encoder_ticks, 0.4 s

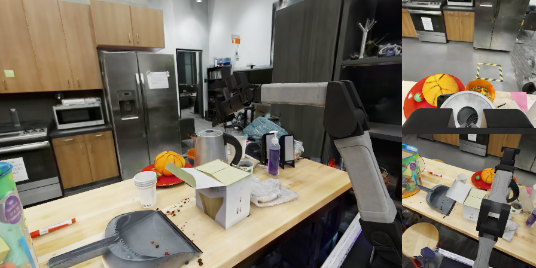R joints -1 114 113 -23 0 1, 579 -13 256, 91 -3 -41, -3 -100 0, 6. Camera 5 548 449, 74 -62 -27, -65 -76 -4
2034,3346,3337,1784,2053,2054,6

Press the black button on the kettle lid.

2033,3345,3330,1785,2048,2052,8
